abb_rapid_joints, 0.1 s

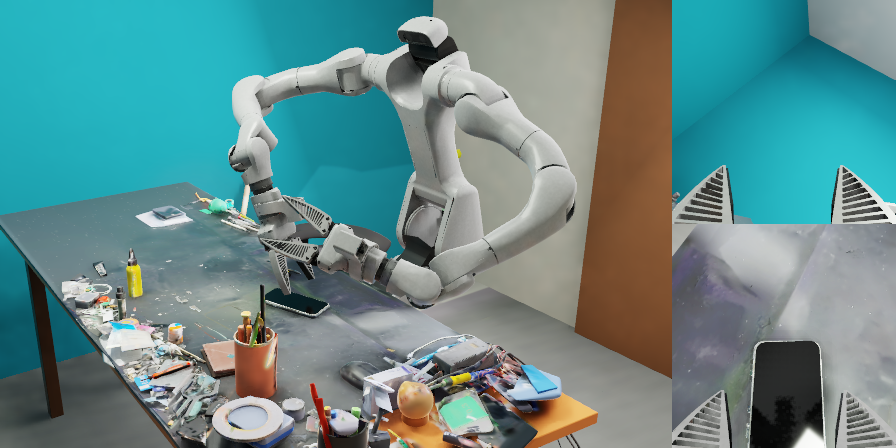R joints 3 -49 -93 -119 20 -38 59, 220 0 67, -17 36 -92, 90 43 0, 92. L joints 82 68 20 -100 -107 -1 -55, 357 156 301, 56 -77 31, -66 -18 73, 90. Base. Camera 1067 1443 830, -52 -78 -34, -83 55 0
T_ROB_R: MoveAbsJ [2.8,-48.5,-92.8,-119.2,20.1,-37.6,58.6], vmax, fine, tool0;
T_ROB_R: g_MoveTo 92.1;
T_ROB_L: MoveAbsJ [81.9,67.6,20.5,-100.4,-107.4,-0.7,-55.4], vmax, fine, tool0;
T_ROB_L: g_MoveTo 90.0;
Set_base [0.0,0.0,0.0];

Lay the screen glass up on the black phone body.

T_ROB_R: MoveAbsJ [4.6,-50.5,-92.0,-120.2,20.8,-37.4,60.4], vmax, fine, tool0;
T_ROB_R: g_MoveTo 93.0;
T_ROB_L: g_MoveTo 90.7;
